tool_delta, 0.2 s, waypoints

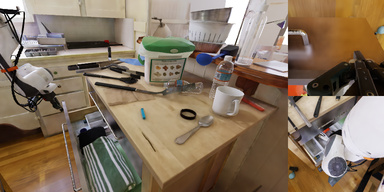R -545 566 821, 31 93 20, -53 0 85, 0. Camera 310, 2 47 88, 100 -4 0

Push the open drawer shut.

R444501524500485501501
